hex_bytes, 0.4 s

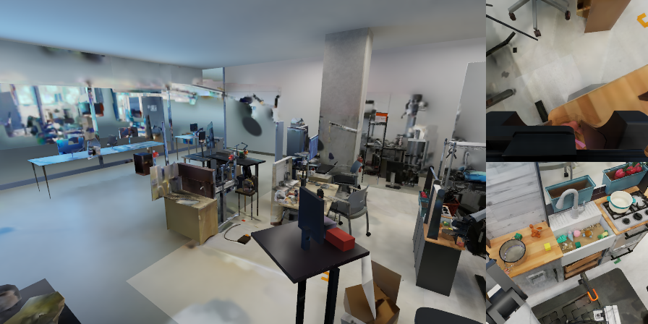R 2033 1297 1914, -32 91 -26, -52 6 85, 60. Camera 1475, 0 25 97, 100 0 0

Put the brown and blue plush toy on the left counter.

9128005CF76785F87930C
